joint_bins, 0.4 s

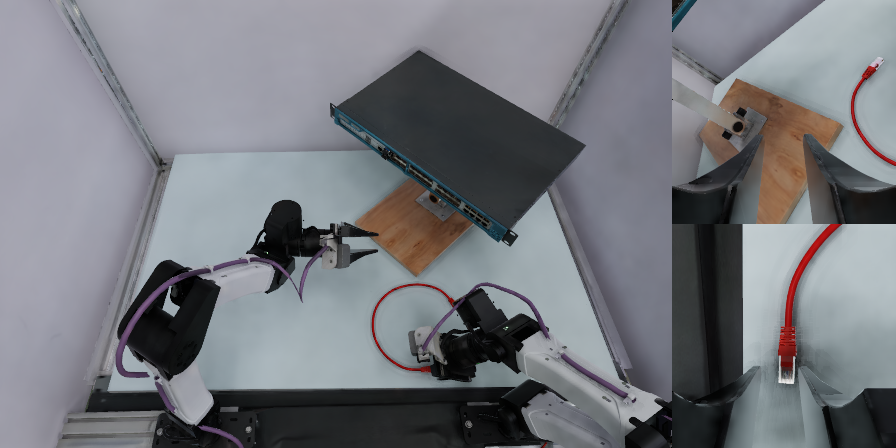R joints 27 57 21 -38 -32 -58, 109 -175 29, -3 59 -81, 100 2 -2, 29. L joints -31 103 54 42 61 44, 324 -41 198, -3 -100 -6, -79 6 -62, 29. Camera -124 20 925, 56 2 -83, -2 -100 -3

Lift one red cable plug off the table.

130 130 127 132 128 130 85 128 128 129 128 128 128 88
